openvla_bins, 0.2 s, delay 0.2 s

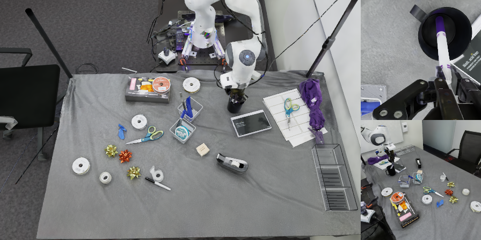R 272 -102 1447, 1 44 90, 77 57 -28, 15. Camera 1392, 0 -45 -89

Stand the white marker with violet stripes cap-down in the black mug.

128 128 128 128 128 128 0
